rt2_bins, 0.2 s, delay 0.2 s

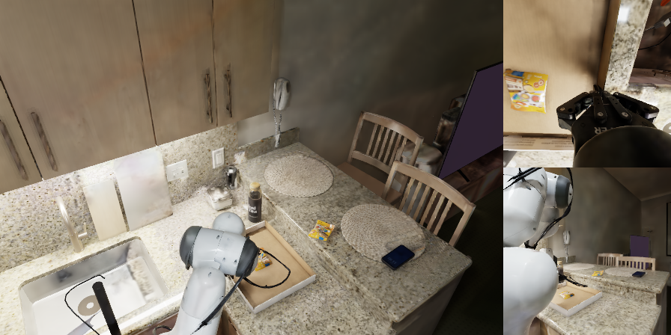R 393 393 23, 0 1 -100, -100 0 0, 5. Camera -152 -501 1354, 48 66 -58, 80 -59 0

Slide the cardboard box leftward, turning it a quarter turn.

0 128 128 128 128 128 128 255
